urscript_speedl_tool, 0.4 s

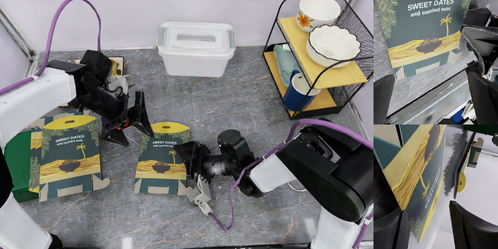R -22 673 281, -90 41 15, -41 -91 5, 44. L -136 600 301, 54 84 -1, 84 -54 3, 84. Camera 707, 0 87 49, 100 1 0

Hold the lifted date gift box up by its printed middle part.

speedl(in_tool([0.000, 0.003, -0.001, 0.01, 0.00, 0.00]), a=5) # right
rq_move(119) # right
speedl(in_tool([0.000, 0.001, -0.002, 0.00, 0.01, 0.00]), a=5) # left
rq_move(1) # left
